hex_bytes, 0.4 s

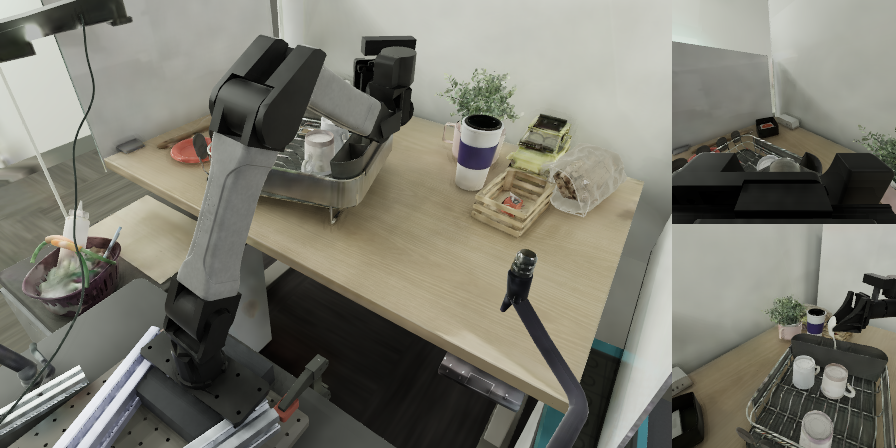R 66 348 892, -21 0 98, 98 3 21, 42. Camera 784, 1 61 79, 100 -1 0

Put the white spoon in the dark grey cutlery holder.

5CF7C479980F7C385F810
